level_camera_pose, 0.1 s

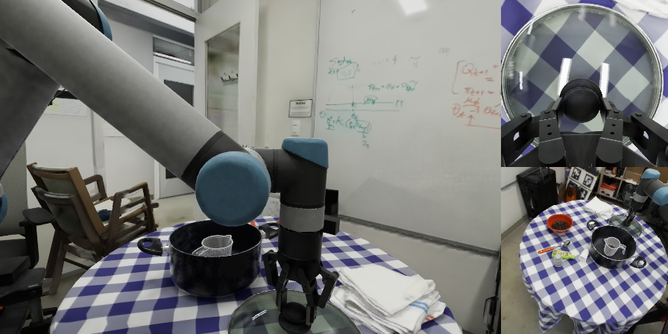R 89 302 406, -1 100 0, 81 1 -58, 44. Camera 369, 0 12 99, 100 -2 0
R522576352499600500581501442044

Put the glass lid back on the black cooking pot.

R523563351499600500581501442003
